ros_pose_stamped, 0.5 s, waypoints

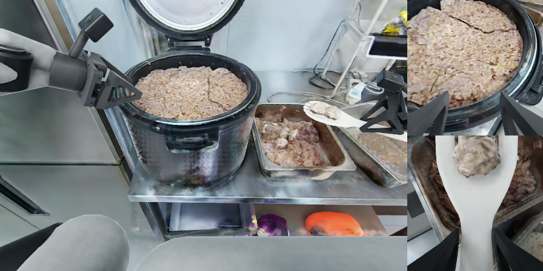R 455 -365 217, 31 51 -80, 88 -48 4, 36. L 422 208 345, 48 -67 -57, -82 -57 -1, 53. Base. Camera 65 61 571, 70 0 -71, 0 -100 0
right_pose: {position: {x: 0.4554, y: -0.3653, z: 0.2170}, orientation: {x: -0.813, y: -0.491, z: -0.279, w: 0.145}}
right_gripper: {position: 0.0359}
left_pose: {position: {x: 0.4220, y: 0.2084, z: 0.3452}, orientation: {x: 0.785, y: -0.411, z: 0.413, w: 0.210}}
left_gripper: {position: 0.0525}
base: {forward: 0.0000, left: 0.0000, turn_left: 0.000}

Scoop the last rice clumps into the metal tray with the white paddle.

right_pose: {position: {x: 0.4284, y: -0.3781, z: 0.1634}, orientation: {x: -0.866, y: -0.452, z: -0.195, w: 0.092}}
right_gripper: {position: 0.0224}
left_pose: {position: {x: 0.4220, y: 0.2084, z: 0.3453}, orientation: {x: 0.784, y: -0.412, z: 0.414, w: 0.210}}
left_gripper: {position: 0.0540}
